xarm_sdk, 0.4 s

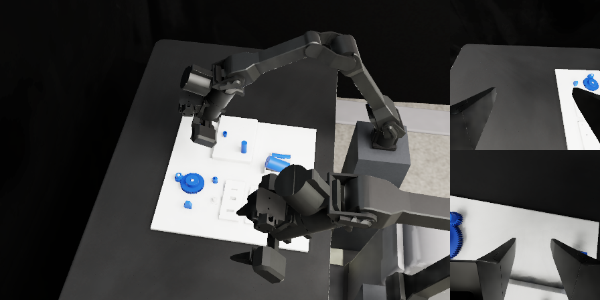R 517 -169 59, 45 5 -89, 13 -99 1, 39. L 352 249 284, 78 -1 -63, 0 -100 2, 86. Camera 321 694 1096, 8 -61 -79, -99 -13 0
right.set_servo_cartesian([517.5, -168.7, 58.8, 179.6, -26.9, 7.5])
right.set_gripper_position(388)
left.set_servo_cartesian([351.6, 249.2, 284.0, 178.3, -51.1, 1.5])
left.set_gripper_position(850)

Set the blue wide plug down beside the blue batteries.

right.set_servo_cartesian([507.7, -237.2, 63.1, 179.8, -19.9, 0.7])
right.set_gripper_position(400)
left.set_servo_cartesian([351.6, 249.1, 284.1, 178.2, -51.1, 1.6])
